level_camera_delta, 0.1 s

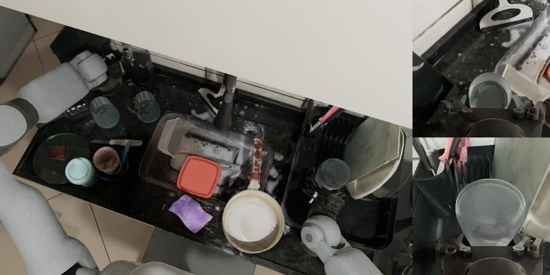R 409 1099 287, 35 66 66, 89 -1 -46, 89. L -226 1062 566, 40 91 14, 35 -1 -94, 89. Camera 1164, 0 93 37, 100 0 0

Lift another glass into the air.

R500500500500500500501 L502502502501500500461
